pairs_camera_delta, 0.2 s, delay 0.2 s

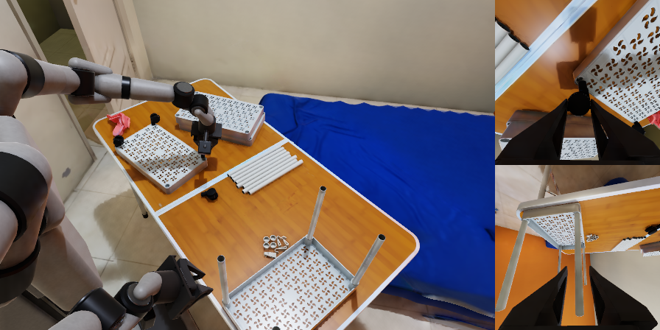R -93 253 671, 60 23 77, -50 -63 59, 36. L -151 -67 1132, -15 62 77, -99 -9 -12, 37. Camera 860, 0 -69 -73

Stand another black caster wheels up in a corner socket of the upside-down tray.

R: position x=+0 y=+0 z=+0 grip=+1 | L: position x=+1 y=+5 z=+2 rotation rx=-0.1 ry=+0.4 rz=-0.4 grip=-37
